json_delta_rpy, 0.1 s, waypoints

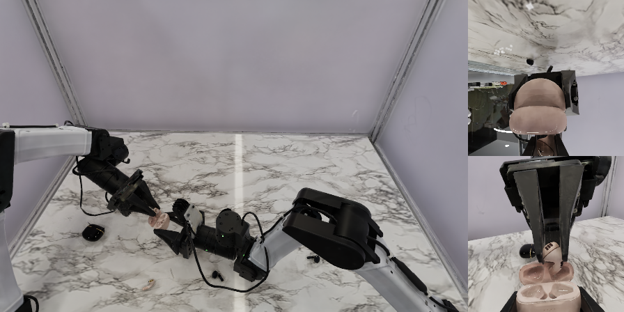R 254 159 87, 32 95 4, 95 -32 -1, 49. L 268 183 127, -32 -80 -51, 92 -40 5, 16. Camera -158 -6 673, 75 -1 -66, 0 -100 2

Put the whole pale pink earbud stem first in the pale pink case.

{"right": {"position": {"x": 3.6, "y": -1.1, "z": 0.4}, "rotation": {"roll": 0.0, "pitch": -0.2, "yaw": -0.7}, "grip": 0.40}, "left": {"position": {"x": 4.0, "y": 10.0, "z": 2.0}, "rotation": {"roll": 2.6, "pitch": 0.2, "yaw": 0.7}, "grip": 0.15}}
